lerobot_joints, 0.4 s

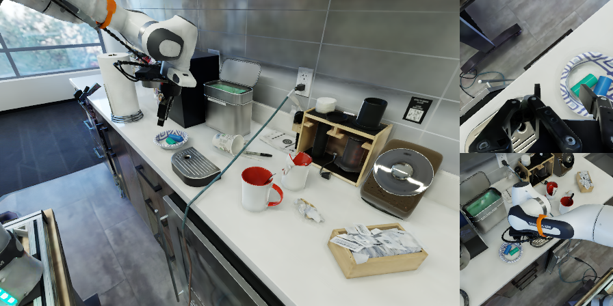R joints -4 13 17 -104 11 103 47, 531 172 162, -29 20 -94, 62 79 -2, 55. Camera 241 -588 511, 53 66 -54, 78 -62 1
{"j1.pos": -3.9, "j2.pos": 12.9, "j3.pos": 17.0, "j4.pos": -103.8, "j5.pos": 11.0, "j6.pos": 103.1, "j7.pos": 47.2, "grip.pos": 63}

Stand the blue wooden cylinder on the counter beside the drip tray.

{"j1.pos": -4.2, "j2.pos": 27.6, "j3.pos": 16.7, "j4.pos": -90.6, "j5.pos": 19.1, "j6.pos": 103.0, "j7.pos": 54.9, "grip.pos": 55}
